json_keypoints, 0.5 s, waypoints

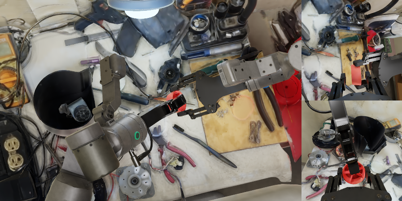R 369 -66 172, -3 92 -38, 97 12 20, 46. L 365 -46 177, 43 -61 -66, -4 -74 67, 43. Camera 123 43 965, 31 -6 -95, -19 -98 0
{"right": {"points": [373.0, -176.7, 217.3, 336.9, -69.7, 165.2, 400.8, -62.0, 178.1]}, "left": {"points": [314.1, 27.3, 257.1, 364.2, -69.8, 198.4, 366.5, -23.1, 156.6]}}

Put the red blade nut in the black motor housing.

{"right": {"points": [373.3, -177.3, 217.2, 359.3, -67.6, 169.4, 379.0, -65.2, 173.4]}, "left": {"points": [316.3, 23.1, 253.2, 366.7, -58.3, 180.2, 367.4, -43.4, 166.8]}}
